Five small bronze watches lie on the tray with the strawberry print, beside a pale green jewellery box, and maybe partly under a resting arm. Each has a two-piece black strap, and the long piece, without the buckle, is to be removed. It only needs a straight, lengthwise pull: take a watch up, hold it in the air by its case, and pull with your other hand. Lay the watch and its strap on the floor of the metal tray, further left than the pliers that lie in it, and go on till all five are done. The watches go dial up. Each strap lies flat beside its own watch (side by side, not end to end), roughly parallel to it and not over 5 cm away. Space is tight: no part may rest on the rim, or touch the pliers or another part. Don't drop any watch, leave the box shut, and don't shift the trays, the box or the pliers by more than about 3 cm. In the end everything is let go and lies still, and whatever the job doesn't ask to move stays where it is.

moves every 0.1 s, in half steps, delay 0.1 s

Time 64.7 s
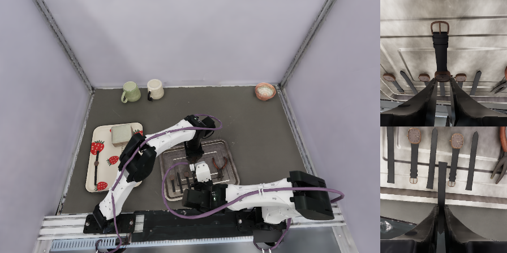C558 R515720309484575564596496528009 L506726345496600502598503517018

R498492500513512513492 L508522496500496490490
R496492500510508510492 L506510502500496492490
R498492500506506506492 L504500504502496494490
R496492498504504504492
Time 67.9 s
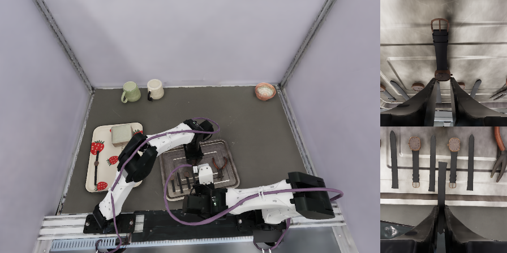C558 R514719309484570569598500522009 L507730344500600502598500520029

L500516500
L504496502500502498500
L508478504504502494500
L506454504504502494500
L504432504504502494500
L468404505504502496506
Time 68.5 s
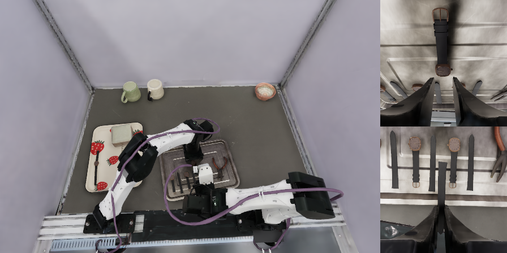C558 R514718309484570569598500522009 L506730344499600501598500520027

L434382505504504494506
R493500514 L384392505504504496505
R487500529500500502492 L346416499502506498500
R475502557 L328456492498508502500
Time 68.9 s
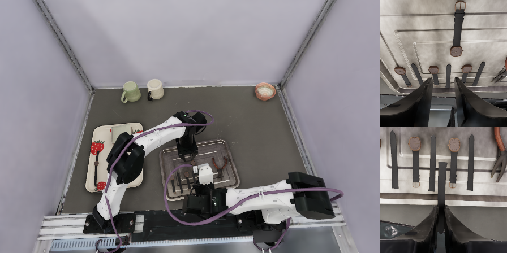C558 R514718310484570569597499523009 L493715346502600504598497522032

R460502580 L330484490498512504500
R446504594 L338496493498514502500
R436508597498494504492 L342496497502516498500
R432508599498490506492 L346492503504518496500
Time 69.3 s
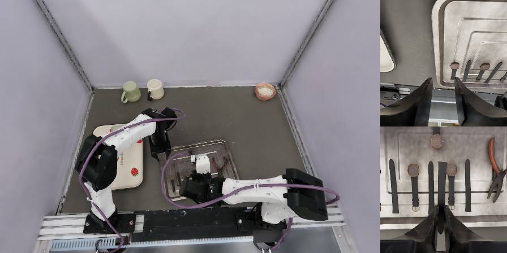C558 R510718324488570571598498518009 L465714344499600498597502523032

R432510599498490508492 L346492507506518494500
R432512595498488508492 L346494507506520496500
R434516591500490508492 L346498503506520496500
R441524577500490508492 L344500501506522498500
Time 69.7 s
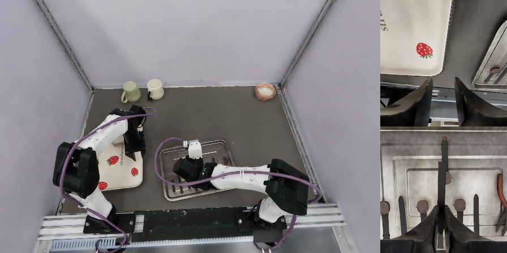C558 R503719338488570571598499518009 L439713345500600498597500523032

R449530566500490508492 L344498501506522498500
R460532546498492508492 L344498503506524500500
R469532531498492510492 L344500503504524500500
R473522519500494510492 L350510503504524500500
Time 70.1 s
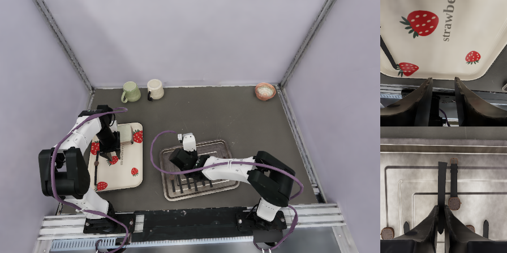C558 R499723346487570570598499519009 L413713344501600498598500522032

R477514513500494510492 L356520508504524500500
R484510509500496508492 L389546515504524500500
R488512507498496506492 L419568520504524502500
R490514508498496506492 L457570522506522502500
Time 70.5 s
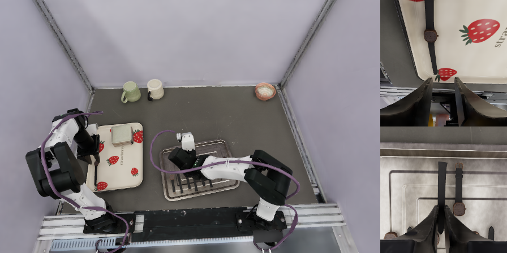C558 R498723346485569571598500520009 L394717343502600498598499519032

R490514506498496504492 L479568519506518502500
R492512506 L491548512504512502500
R496510502 L493530512504508502500
R500506500 L494516510504506502500
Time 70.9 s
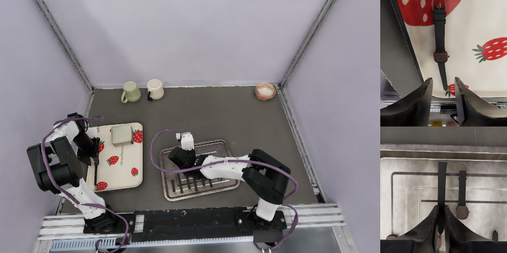C558 R496725347483569570598502522009 L392724344501600499599499513032

R502502500 L496512506
R504502498 L498512502
R506504498 L498512500
R506504498 L500510498
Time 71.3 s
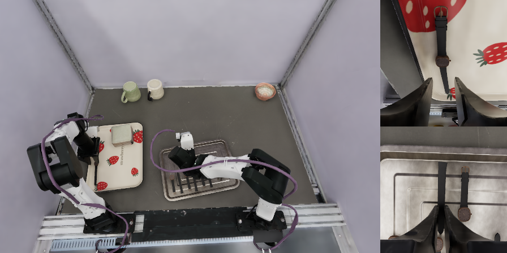C558 R496725348482569570597503522009 L391725345501600501599499511032

R506504498 L500508498
R504502498 L500504500
hold
hold
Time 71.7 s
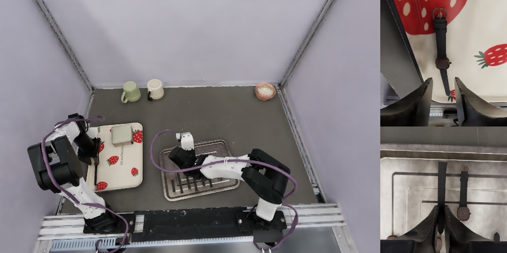C558 R496725347482569570597503522009 L391726345501600500599499510032

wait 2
R502506496498498498492 L498510502
R504512492498496496492 L496520504
R504518492498496496492 L496526504
R504522492496496494492 L498528502
R500516496 L498522502
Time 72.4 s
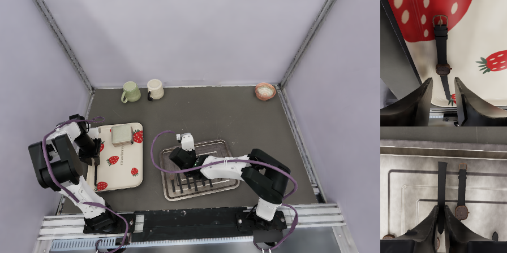C558 R498727347483570569597501523009 L391729345501600499599499510032

R496508498 L498518502
R494502500 L498512502
R494500500 L498508502
R494500500 L498504502
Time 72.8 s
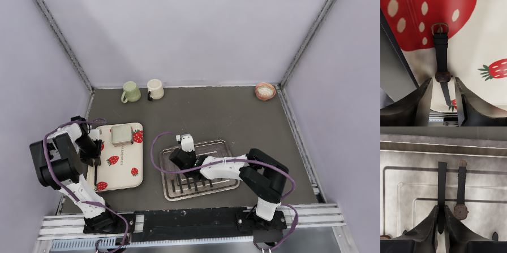C558 R498728346484571569597500523009 L391731345501600500599499510032

R494500500
R494500500
R496500500
R496498502
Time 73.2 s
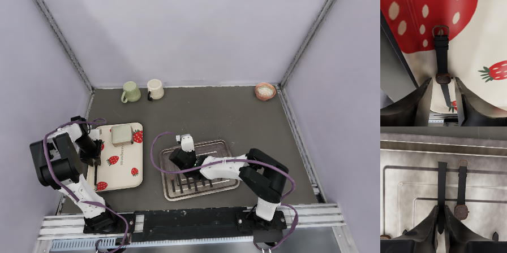C558 R498728346484571568597500524009 L391732346501600500599499510032

R496498502
R496496502
R496498502
R498498502
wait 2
L500502498
L500506498
L500506498
L500506498
L500506498
L500506498
L500506498
L500506498
L500506498
L500506498
R498498500500500500514 L500502498498498500468
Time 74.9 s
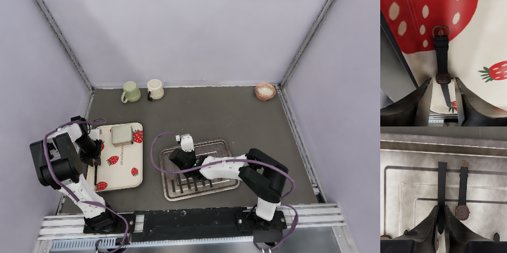C558 R497728346483571568597500524009 L391732346501600500599499510032

R498498500500500502509 L500500498498498500468
R498496500500500502508 L500500500500498500479
R498496500 L500502500500498500482
R494478504504500506500 L500484500500498500482
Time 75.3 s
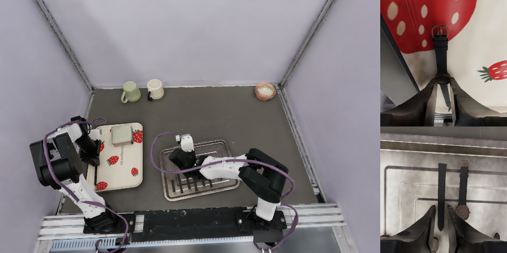C558 R497728346483571568597500524018 L391732346501600500599499510019

R490460506506500510500 L500466500498498500482
R492436506506500510500 L500430500
R492414504506500510500 L498394502
R492408498504500508500 L522362507
R499418488 L550342504
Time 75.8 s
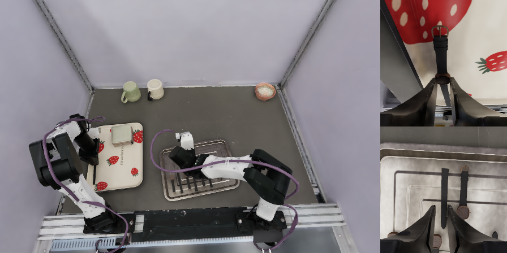C558 R495719348479568570597505524018 L391725347502600499599498510019

R507440472498498496518 L602366497504496500490
R512454458496498492518 L644400494
R508456446496498492514 L669444487498490498490
R505452442498498494500 L671468490496486498490
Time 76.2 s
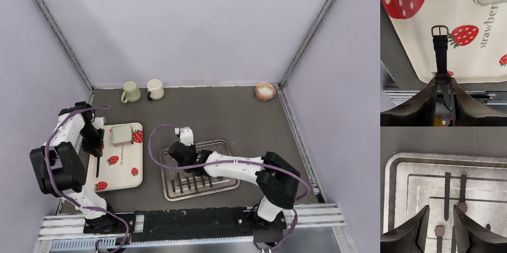C558 R494712345478569569596504526035 L408710349500600501600500506019

R507452442 L667482491498482500490
R512454446500504496500 L665486491500478500490
R514456447500506494500 L662488493500478500490
R514458447500506494500 L662490497500478500490
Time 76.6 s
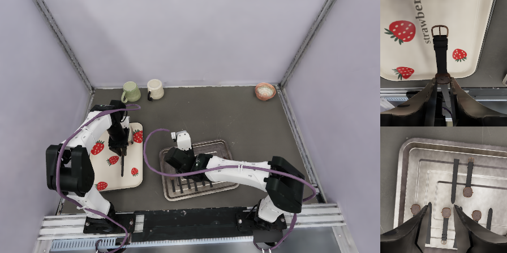C558 R493707337477570567596504529035 L435710348500600500600500505019

R512458444502506494500 L664492505500478500490
R514460445502506496500 L666490511502478500490
R516460445504506496500 L666488511504478500490
R516460447504508496500 L664488509504478500490
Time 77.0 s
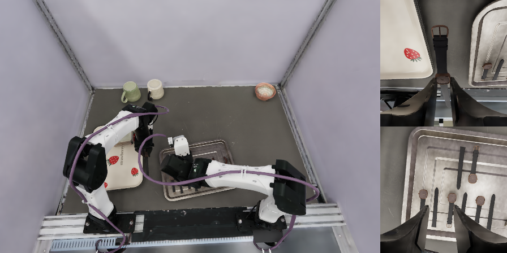C558 R491703328477572566595503531035 L461712349500600499600500507019

R518462455504508494500 L648486507502478500490
R518466465504508494500 L632486506502480500490
R520496499504508494500 L600484502500482500490
R519522529504508494500 L576482499500484502490
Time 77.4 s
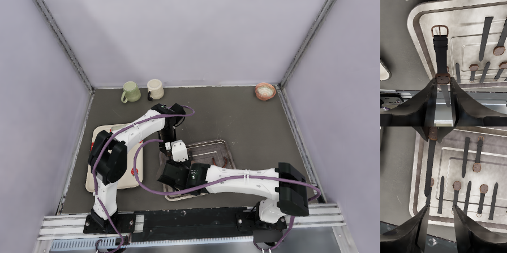C558 R490699322477572565595503531035 L483714350500600500599500511019

R514542549506506496500 L542480496500488502490
R511558559504506494500 L520478495500490502490
R508560550504502494500 L506478494500492502490
R500550536 L504478498500494500490
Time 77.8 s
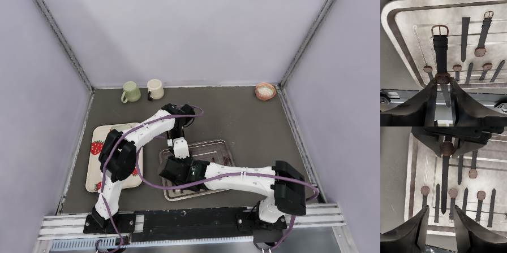C558 R491705330480571568596501527035 L488714350499600499599501515019

R497532518 L504478500
R500518508 L506478500
R504514500 L504482500
R508514498 L502488498
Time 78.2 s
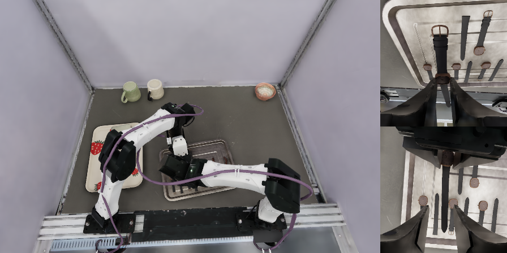C558 R490707333478570568596502528035 L488712350500600500599500516019

R512516497 L500494496
R512518497498500494500 L500496498
R512516497498500494500 L502496500
R508510498 L502496500
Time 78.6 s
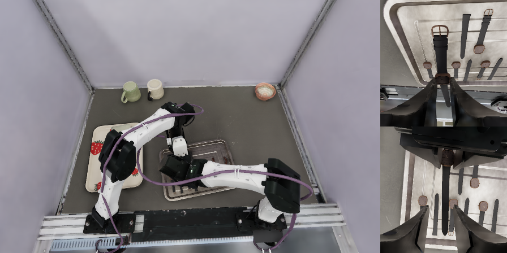C558 R490708332479570568596501529035 L488712350499600499599501517019

R506506498 L502496502
R504502500
hold
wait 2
R504502500500500500464
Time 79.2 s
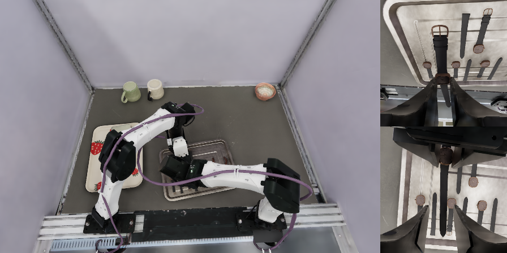C558 R491709332479570568596500529035 L488712350499600499599501517019

R508502500500502500464
R508504500500502500476
R504502498498502500492
R504500498498502500492 L504498500
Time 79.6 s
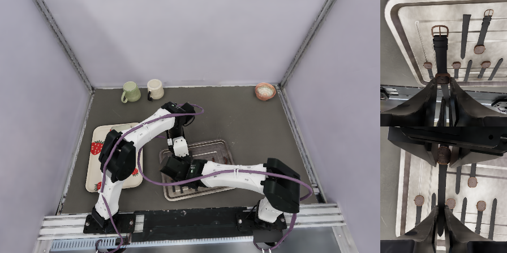C558 R491709333480570568596500528009 L488712350498600500599502517019

R504500498498502500492 L504498500
R511510472494498496492 L501496526508498498490
R516520447490494494492 L500492550516496499490
R521530423484490489492 L497490574524494499490
R527542399479488485492 L496490590528494499490
R530556373471482481492 L491496610536492500490
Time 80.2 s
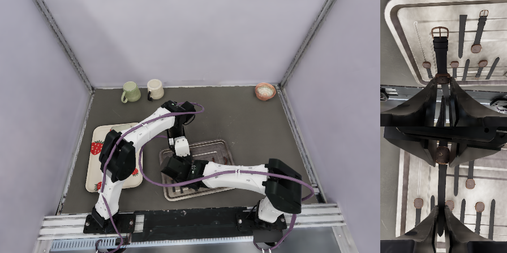C558 R492707333480567572597501525009 L489709350499600500599501517019

R537570353463476474492 L492496638544490498490
R545580336457472470492 L491494668558488497490
R552588320450466464492 L491490698570486495490
R552588328448466462492 L491490702574486495490
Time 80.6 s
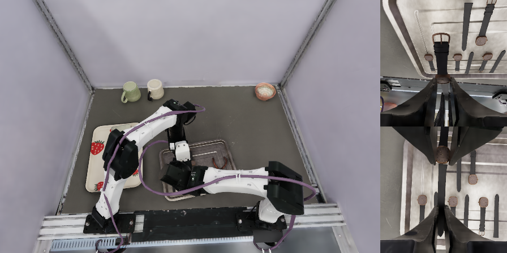C558 R492711323479570569596501529009 L489709354499600501599501516019

R546560376461476470492 L487492662560486499490
R522516459486502493492 L492522544518498507490
R513502489500512502492 L505542472494506508490
R508500492506514506492 L510556416482508505490
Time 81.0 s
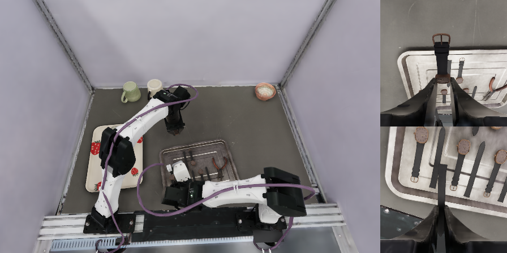C558 R497719308481582555592494539009 L487706372502597524597493523019

R506498498510516508492 L509566378476506505490
R504494500516518509492 L512564362476504499490
R502490502520518511492 L522552367482502493490
R498488504521518513492 L524556401484498489490
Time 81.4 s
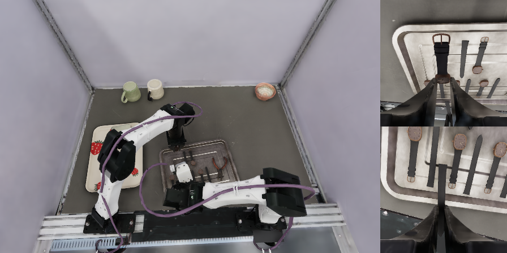C558 R498720307483580557594496533009 L488717351497599510598501517019

R502490504521518513492 L521568427482496489490
R500488506521518513492 L516570461486496491490
R496486506523518513492 L509568476492496494490
R494486508520514511492 L505552488496496496490
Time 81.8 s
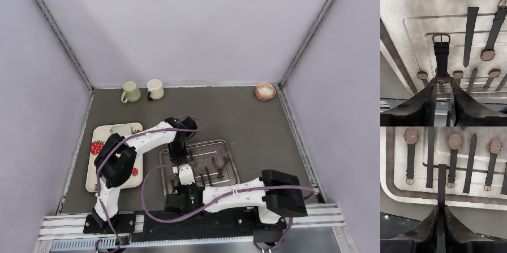C558 R498720307484576563596498527009 L490724343501600504599499517019

R496488508516510509492 L500542492
R498490508512508507492 L500532492
R498490506512506505492 L496528492494498502490
R498490504510504504492 L495528488494498504490
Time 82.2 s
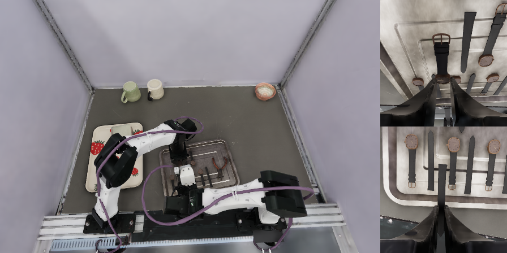C558 R498720307484573566597500523009 L491725343503600505598496518019

R500492504510502502492 L493528488494498504490
R500492502508502502492 L493526488494498504490
R500494502 L492522490494498504490
R500496502 L496512496
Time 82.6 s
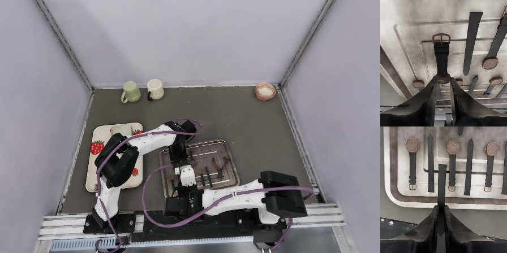C558 R498719308484571569597500522009 L490728342501600503598498519019

hold
hold
hold
hold
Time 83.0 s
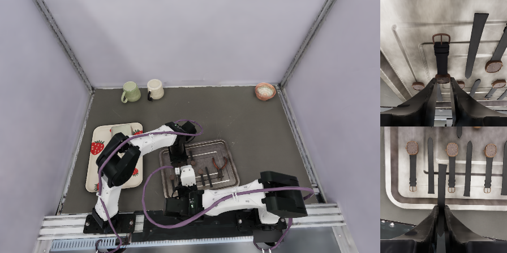C558 R498719308484570569598500522009 L490729341501600502598498519019

L498506498498498502490
L496514498496498504490
L494518496496498506504
L494518496496498506500
L496512496498500504514
L496506500500500502508
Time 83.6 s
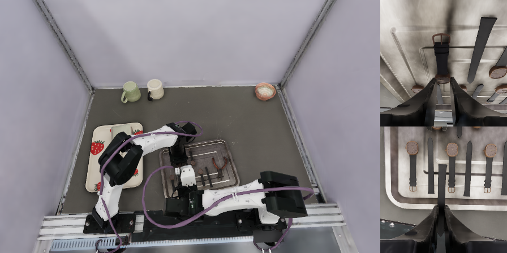C558 R498719308484570569598500522009 L489732341499600500598501520020

L498502500500500502506
hold
L502484502504500498500
L506466506508500492500
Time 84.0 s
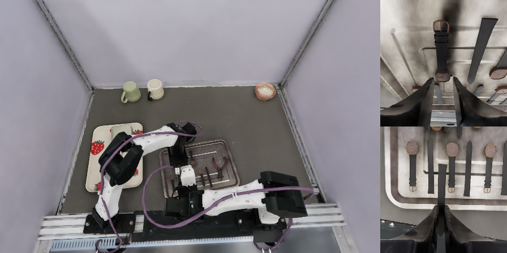C558 R498719308484570569598500522009 L490732341499600500598501520028

L506444506506500492500
L504424506506500494500
L484392505506500494504
L466364506506500494500
R491500516 L422368505506500494500
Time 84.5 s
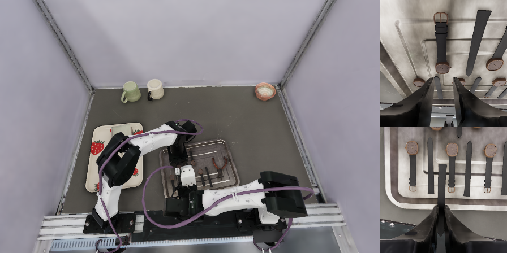C558 R498719308484570569598500522009 L489724341500600501598499520030

R483500533 L384382503506502496500
R467500569 L354414498
R450500596 L338446487500506502500
R431500617500498504492 L341468481498510502500
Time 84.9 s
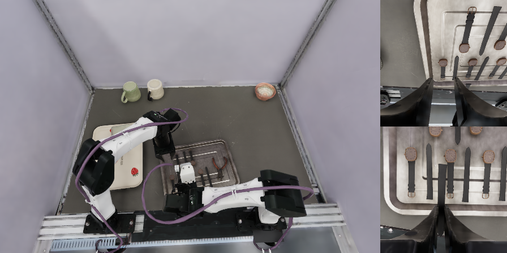C558 R496719317488570570598498519009 L467710343503600505597496526031

R416496622500494508492 L345474483498512502500
R415498618500492510492 L362476486500514500500
R417500614500490510492 L376474487500516498500
R426510597500490508492 L405478486500518498500
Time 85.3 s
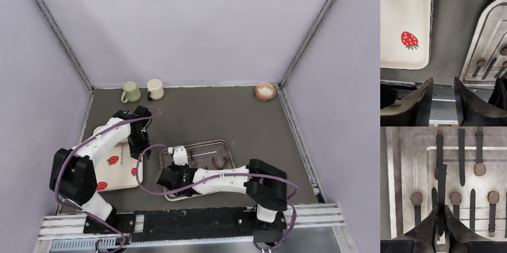C558 R489720333488570570598499518009 L448708342502600504596497527031

R434516583500490508492 L427482485500518498500
R447522560500492508492 L459484486500516498500
R458524542502492508492 L479486487500514498500
R465512528502494510492 L493486488502510498500
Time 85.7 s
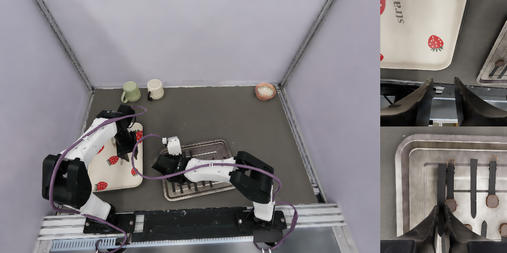C558 R484725342487571569598498521009 L439707342503600503597497523031

R469502523502496510492 L494486490502508498500
R475498519502498510492 L494486490502506498500
R479498517500498508492 L496486490502506498500
R481498517500498508492 L496488492
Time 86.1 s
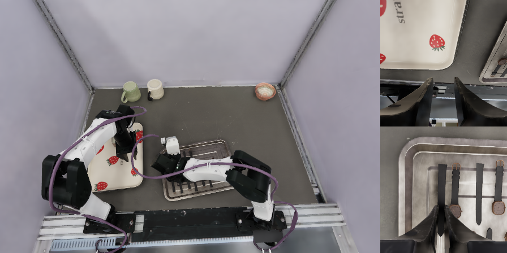C558 R482725342484570570598500522009 L439706341503600504598496521031

R481498517500498506492 L496492494
R483498515 L498498496
R486496509
R490496504
